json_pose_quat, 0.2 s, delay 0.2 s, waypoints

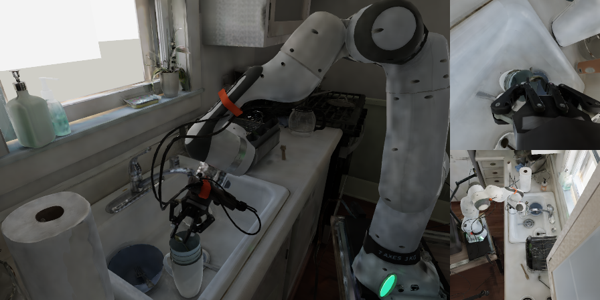R 555 104 34, 33 52 -79, 84 23 49, 32. Camera 292 621 582, 22 -87 -44, -97 -25 0
{"arm": {"position": [0.555, 0.104, 0.034], "rotation": [0.010, -0.531, -0.783, -0.322], "gripper": 0.032}}

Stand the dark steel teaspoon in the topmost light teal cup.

{"arm": {"position": [0.556, 0.103, 0.018], "rotation": [0.007, -0.522, -0.789, -0.323], "gripper": 0.000}}
